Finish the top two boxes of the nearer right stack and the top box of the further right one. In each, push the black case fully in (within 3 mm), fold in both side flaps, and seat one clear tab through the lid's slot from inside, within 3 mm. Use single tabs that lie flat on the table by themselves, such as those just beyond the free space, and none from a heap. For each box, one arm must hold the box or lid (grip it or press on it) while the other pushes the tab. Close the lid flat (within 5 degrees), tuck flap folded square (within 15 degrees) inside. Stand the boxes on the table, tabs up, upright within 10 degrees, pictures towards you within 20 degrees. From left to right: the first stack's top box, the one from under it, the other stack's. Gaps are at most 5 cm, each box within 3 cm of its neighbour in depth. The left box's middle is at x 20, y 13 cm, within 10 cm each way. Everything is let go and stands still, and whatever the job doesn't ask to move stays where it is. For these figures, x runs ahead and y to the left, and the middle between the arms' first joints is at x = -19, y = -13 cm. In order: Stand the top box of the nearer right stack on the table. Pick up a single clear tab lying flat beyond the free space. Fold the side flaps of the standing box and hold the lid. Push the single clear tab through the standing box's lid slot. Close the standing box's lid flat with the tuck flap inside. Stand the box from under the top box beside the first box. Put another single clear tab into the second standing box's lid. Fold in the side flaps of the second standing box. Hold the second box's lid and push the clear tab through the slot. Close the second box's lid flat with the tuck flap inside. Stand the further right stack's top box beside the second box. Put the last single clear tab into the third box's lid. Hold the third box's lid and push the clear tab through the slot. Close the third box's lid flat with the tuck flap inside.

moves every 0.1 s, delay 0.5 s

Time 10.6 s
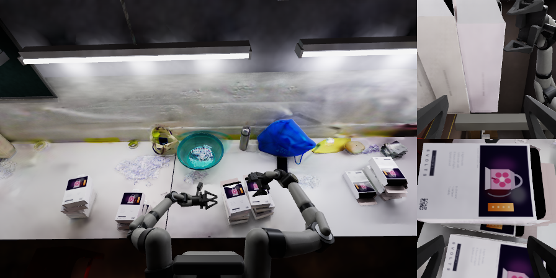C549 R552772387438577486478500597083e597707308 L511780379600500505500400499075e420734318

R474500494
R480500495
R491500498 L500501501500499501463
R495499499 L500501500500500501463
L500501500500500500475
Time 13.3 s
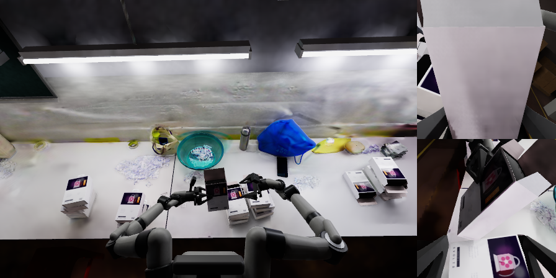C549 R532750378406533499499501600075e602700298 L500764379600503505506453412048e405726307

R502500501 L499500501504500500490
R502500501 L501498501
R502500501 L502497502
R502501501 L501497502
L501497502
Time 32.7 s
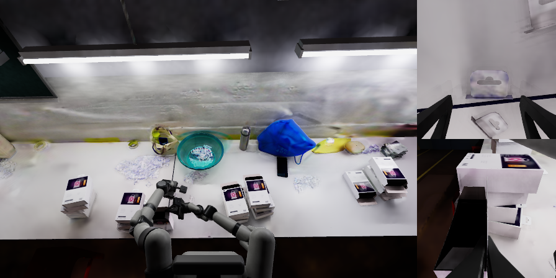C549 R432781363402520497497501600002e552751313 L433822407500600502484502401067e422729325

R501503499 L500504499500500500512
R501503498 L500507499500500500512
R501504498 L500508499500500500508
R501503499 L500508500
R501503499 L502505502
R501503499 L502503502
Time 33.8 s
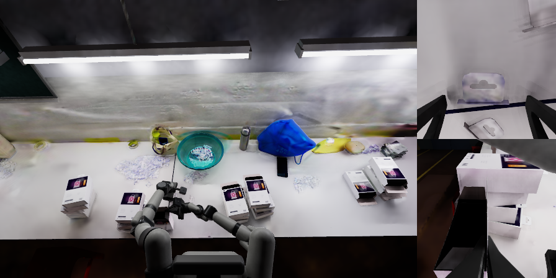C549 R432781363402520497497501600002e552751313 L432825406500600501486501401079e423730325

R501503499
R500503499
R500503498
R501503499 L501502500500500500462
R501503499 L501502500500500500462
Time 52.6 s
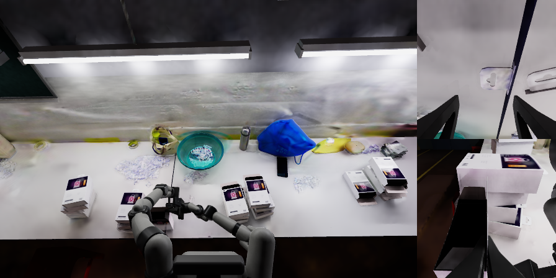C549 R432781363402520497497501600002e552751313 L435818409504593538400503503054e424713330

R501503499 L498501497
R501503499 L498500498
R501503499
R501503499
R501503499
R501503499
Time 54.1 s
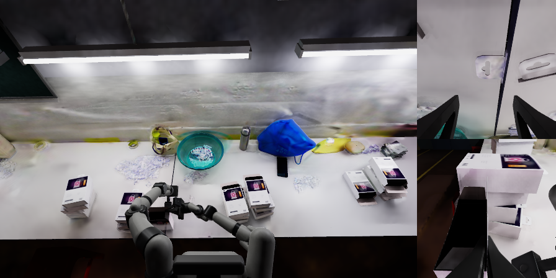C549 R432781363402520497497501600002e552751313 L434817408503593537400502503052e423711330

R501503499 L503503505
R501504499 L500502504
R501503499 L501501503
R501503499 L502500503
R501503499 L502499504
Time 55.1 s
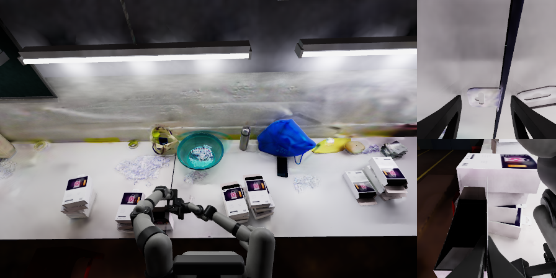C549 R432781363402520497497501600002e552751313 L432825406502593536400501502049e426716331

R501503499
R501503499
R501503499 L500501501
R501503499 L500502501
R501503499 L501502501
R501503499 L502502501
R501504499 L501502501
R501503499 L501502501
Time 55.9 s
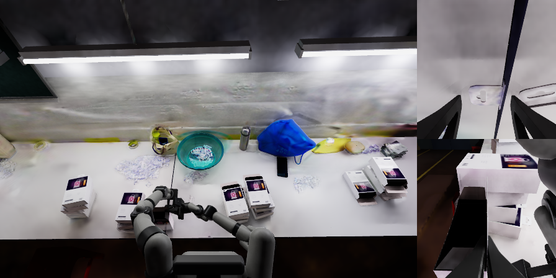C549 R432781363402520497497501600002e552751313 L432825407502593537400501503049e426716331

R501503499 L501503500
R501503499 L501503500
R501503499 L500500500
R501503499 L500500500
R501503499
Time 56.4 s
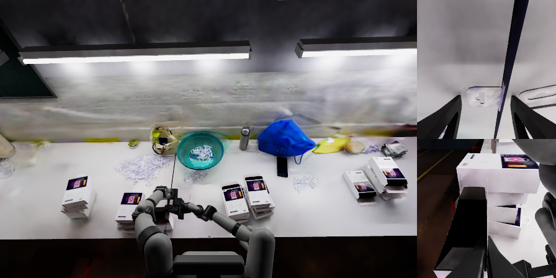C549 R432781363402520497497501600002e552751313 L432826407502593537400502502049e427717331

R501503499
R501503499 L500500499500500500474
R501504499 L500500500500500500474
R501503499 L500500500500500500485
R501503499 L501500500500500500489
R501504499 L500500499500500500489
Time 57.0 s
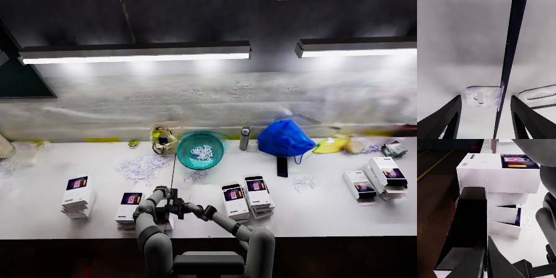C549 R432781363402520497497501600002e552751313 L432826408502593537400502502049e428717332

R501503499 L500500500500500500489
R501503499
R501503499
R501503499
R501503499
R501503499 L499492500499495500490
R501504499 L499484500497489500490
R501503499 L497484500495479499490
R501503499 L496487501494472498490
R501503499 L496494498494476498490
R501503499 L497497498495484499490
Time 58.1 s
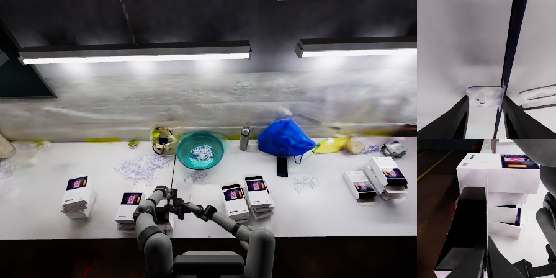C549 R432781363402520497497501600002e552751313 L433826407502593537400502500034e427716331

R501503499 L497499499496487499490
R501503499 L498499499497486499490
R501503499 L498500498495475497490
R501503499 L500500497493466495490
R501503499 L506500498493458492490
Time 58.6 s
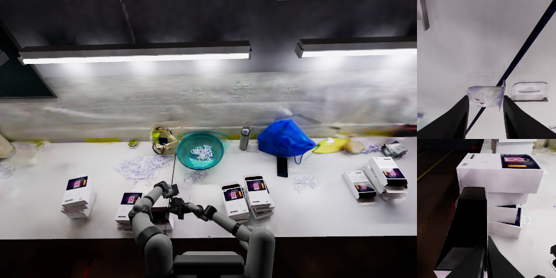C549 R432781363402520497497501600002e552751313 L431820407492596527407503464034e425713331

R501504499 L512502498493453490490
R501503499 L517504497493455489490
R501503499 L518505497494458489490
R501503499 L515507498497470492490
R501503499 L511510498498480495490
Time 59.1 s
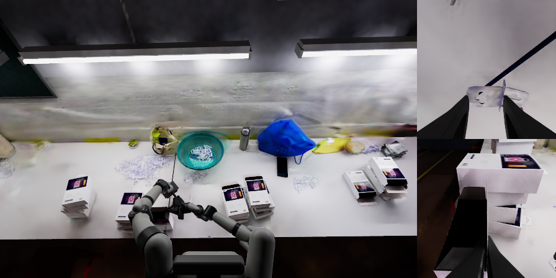C549 R432781363402520497497501600002e552751313 L429820407489598513437503422034e425715331

R501503499 L507509499499490498490
R501503499 L504507499499496499490
R501503499 L500503500500499500523
R501503499 L499502499500500500523
R501503499 L500502498499501500518
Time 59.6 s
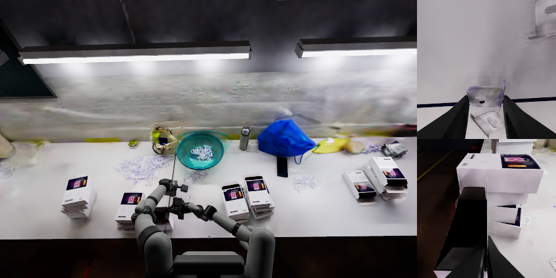C549 R432781363402520497497501600002e552751313 L435822407499600502496502400034e427718332

R501503499
R501503499
R501503499
R501503499
R501503499 L499494500500506501500
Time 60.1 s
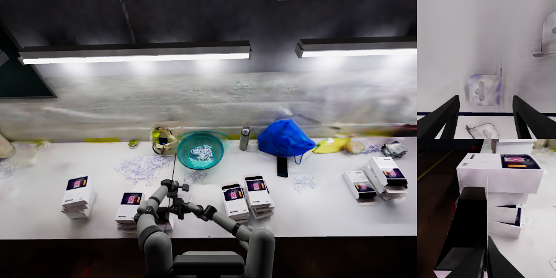C549 R432781363402520497497501600002e552751313 L436823407500600501500501400055e429720332

R501503499 L498487500500513501500
R501503499 L493487501502527503500
R501503499 L485489504504536505500
R501503499 L484495502504544507513
R501503499 L485499499504548507513
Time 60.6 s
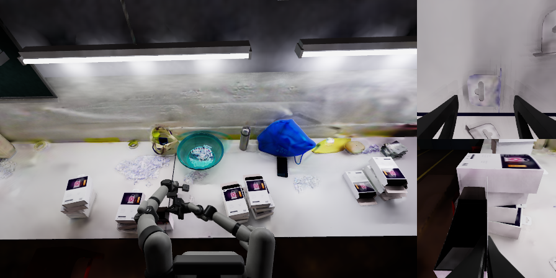C549 R432781363402520497497501600002e552751313 L436824406500600501497501400055e428719332

R501503499 L495500496505550505508
R501504499 L508499496506551503500
R501503499 L513496496506547502500
R501503499 L514496494506543501500
R501503499 L510497496504531501500
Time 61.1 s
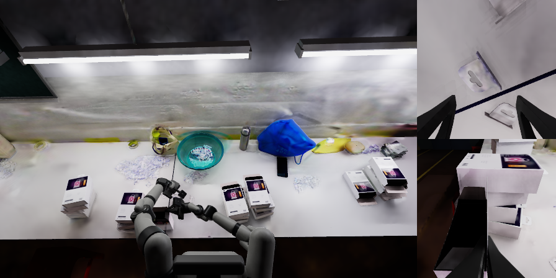C549 R432781363402520497497501600002e552751313 L431821405493600507435501424066e426716332

R501503499 L502497496503521501500
R501503499 L502497499502510500500
R501503499 L502497501501503499500
R501503499 L501498502
R501503499 L501498502
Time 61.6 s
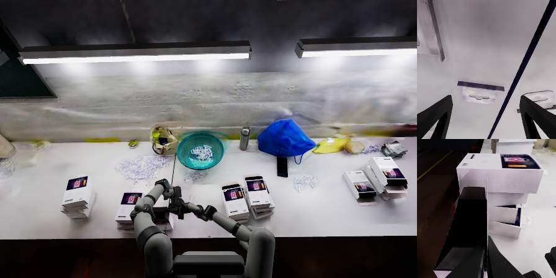C549 R432781363402520497497501600002e552751313 L436821402499598519400501492067e426714332

R501503499 L501497502
R501503499 L501498502
R501503499 L501498502
R501503499
R501503499
R501504499
R501503499 L501500501500499500512
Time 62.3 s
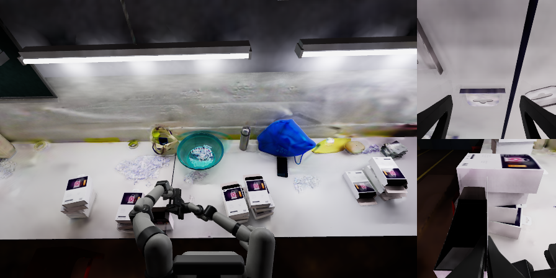C549 R432781363402520497497501600002e552751313 L436821401501598520400501500067e425714331

R501503499 L503500501500499500512
R501503499 L502507501500499500508
R501503499 L501513500
R501503499 L501514499
R501503499 L503513495
R501503499 L502508498
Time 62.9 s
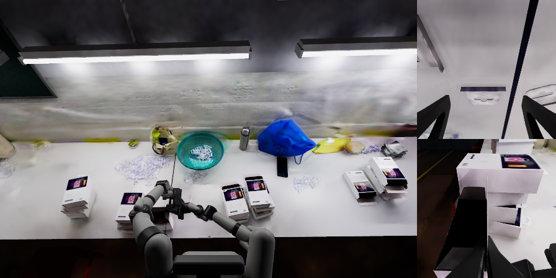C549 R432781363402520497497501600002e552751313 L436821401501598520400501500077e426714332

R501503499 L501504500
R501503499 L501503500
R501503499 L500502499
R501503499 L499502499
R501503499 L500502499
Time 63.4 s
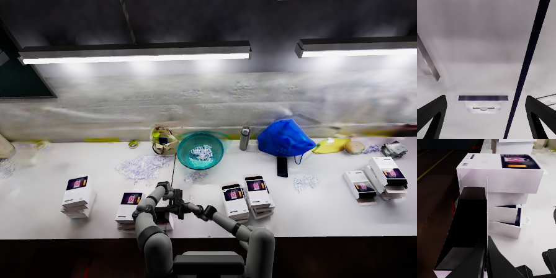C549 R432781363402520497497501600002e552751313 L436824401501598521400501500078e428716332

R501503499 L500502499
R501503499 L500502499
R501504499
R501503499
R501503499
R501503499
R501503499 L500501499500500500462
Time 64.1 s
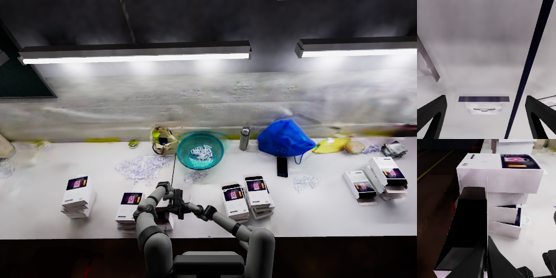C549 R432781363402520497497501600002e552751313 L437825402501598521400501500078e429716333

R501504499 L500501497500500500462
R501503499 L500501497500500500474
R501503499 L500501498500500500492
R501503499 L498502497
R501503499 L498501497
R501504499 L498501497
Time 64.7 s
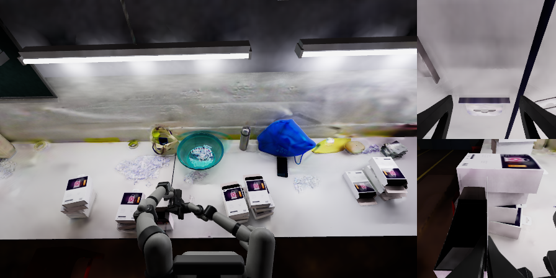C549 R432781363402520497497501600002e552751313 L437825402501598521400501500048e429717332

R501503499 L498502498
R501503499 L499501499
R501503499
R501503499
R501503499 L501501499500500501540
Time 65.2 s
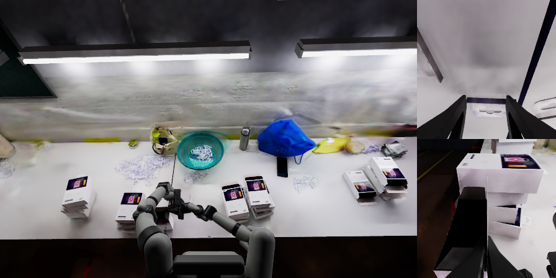C549 R432781363402520497497501600002e552751313 L437825402502598521400502500039e428717332

R501503499 L501501499500500501540
R501503499 L501500500500500500528
R501503499 L500498502500500499508
R501503499 L501498502
R501503499 L499498502
R501504499 L500498502
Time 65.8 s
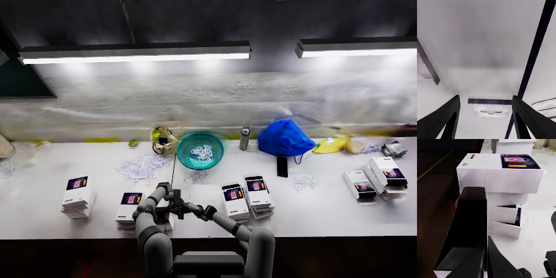C549 R432781363402520497497501600002e552751313 L437826401500598521400500499071e428717332

R501503499 L500490502
R501503499 L501483503
R501503499 L501476504
R501503499 L496476504
R501504499 L496486501
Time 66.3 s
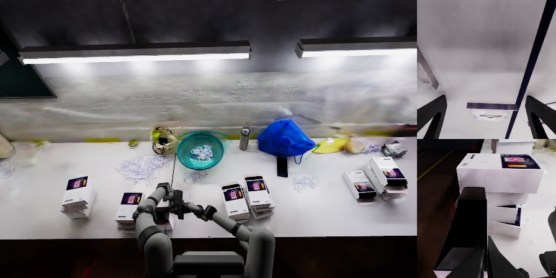C549 R432781363402520497497501600002e552751313 L436826401501598521400501499078e427716332

R501503499 L497495500
R501503499 L500500498
R501503499 L500501497
R501504499 L500501497
R501504499 L500501497
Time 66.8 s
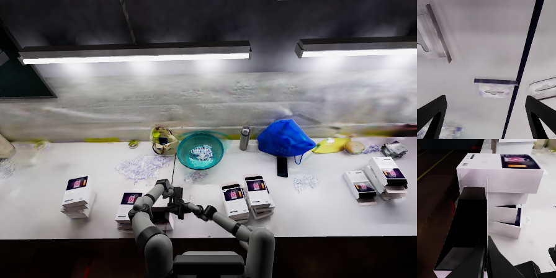C549 R432781363402520497497501600002e552751313 L437817403501598522400502499078e425712332

R501503499 L500501498
R501503499
R501503499
R501503499
R501504499
R501503499 L496506496500503500490
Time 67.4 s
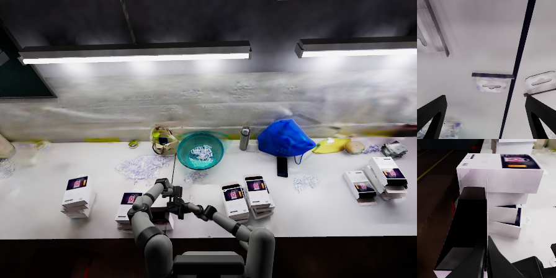C549 R432781363402520497497501600002e552751313 L437817403501598521400501499078e424711331

R501503499 L491513493500507500490
R501503499 L493518494500505500494
R501503499 L496519498
R501504499 L505512503
R501504499 L509506506
R501503499 L503503505
R501503499 L500501505
R501503499 L501500504
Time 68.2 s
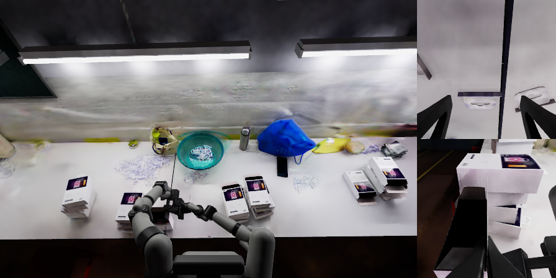C549 R432781363402520497497501600002e552751313 L432823399500598519400499504068e425714331

R501503499 L503500504
R501503499 L502499504
R501503499 L501499504
R501503499 L501499503
R501503499 L500500502
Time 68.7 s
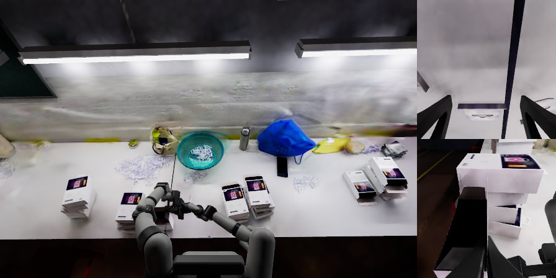C549 R432781363402520497497501600002e552751313 L434825399501598519400500505068e428716332

R501503499
R501503499
R501504499
R501503499
R501503499
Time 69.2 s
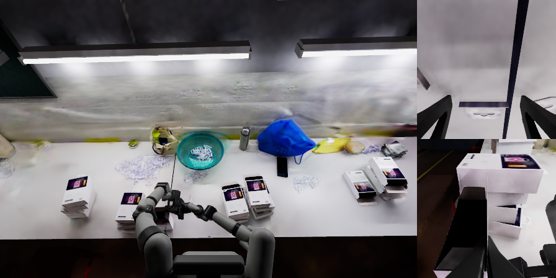C549 R432781363402520497497501600002e552751313 L434825400502598520400501505068e428716332

R501503499 L500501500
R501503499 L500502501
R501503499 L501502501
R501503499 L501502500
R501503499 L501502500
R501503499 L500502500
R501503499 L500502501
R501503499 L501502501
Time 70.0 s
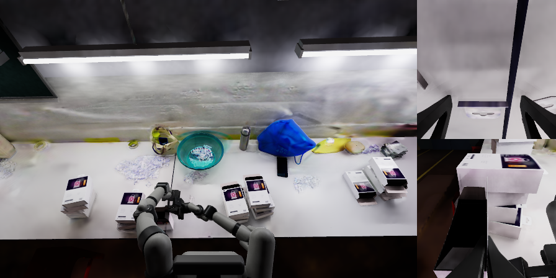C549 R432781363402520497497501600002e552751313 L434825401502598521400501505068e429717333

R501503499 L501503500
R501503499 L500500500
R501503499
R501503499
R501503499
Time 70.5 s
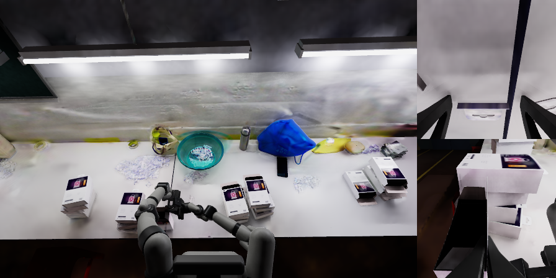C549 R432781363402520497497501600002e552751313 L434826401502598521400501505068e430717333

R501503499 L500500500500500500472
R501503499 L500500500500500500472
R501503499 L500500500500500500484
R501504499 L500500500500500500491
R501503499 L500500500500500500491
R501503499 L500500500500500500491
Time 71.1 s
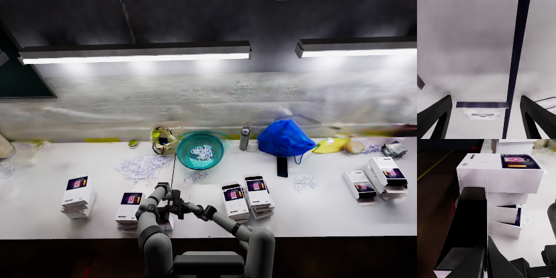C549 R432781363402520497497501600002e552751313 L434826402502598521400501505057e431717333

R501503499
R501504499
R501503499
R501503499
R501503499 L499495500
R501504499 L498490500
R501503499 L495484500
R501503499 L488479502
R501503499 L490485501
R501503499 L494494500
R501503499
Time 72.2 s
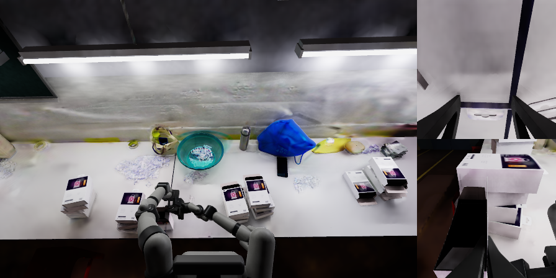C549 R432781363402520497497501600002e552751313 L435825401504598521400502506050e429716333

R501503499 L501500497
R501503499 L500500497
R501503499 L500500498
R501503499
R501503499
